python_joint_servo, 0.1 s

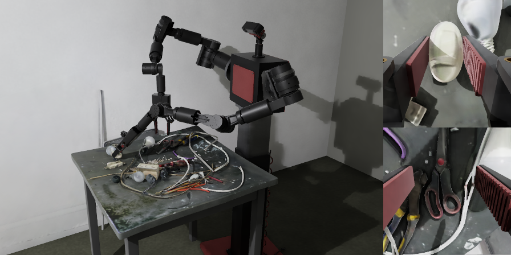R joints 18 62 -20 -78 115 66 16, 421 -156 105, 0 1 -100, 80 -61 0, 64. L joints 17 109 -69 -31 -16 50 -14, 687 -102 43, 50 -45 -74, -67 -74 0, 34. Camera 939 1739 850, -32 -88 -34, -94 34 0
right.servo_j([0.318, 1.089, -0.357, -1.368, 1.999, 1.157, 0.275])
right.gripper.move(0.064)
left.servo_j([0.294, 1.908, -1.209, -0.541, -0.274, 0.868, -0.250])
left.gripper.move(0.034)

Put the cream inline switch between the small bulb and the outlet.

right.gripper.move(0.066)
left.servo_j([0.290, 1.895, -1.139, -0.526, -0.325, 0.847, -0.281])
left.gripper.move(0.028)
